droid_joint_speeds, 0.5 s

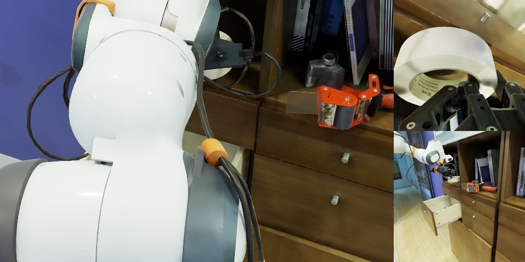R joints 17 1 -3 -110 12 141 -22, 658 186 409, 44 25 -87, -49 87 0, 23. Camera -158 -144 1062, 68 24 -70, 34 -94 0

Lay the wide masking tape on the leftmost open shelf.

[-0.02, 0.14, -0.01, 0.10, 0.00, 0.05, 0.03, 1.00]
